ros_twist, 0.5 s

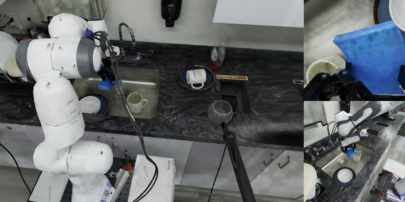R 515 55 81, -24 -8 -97, 49 85 -19, 59. Camera -263 -297 944, 62 9 -78, 14 -99 0

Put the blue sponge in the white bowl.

twist: {linear: {x: -0.072, y: 0.194, z: -0.123}, angular: {x: 0.22, y: 0.23, z: 0.03}}
gripper: {position: 0.019}
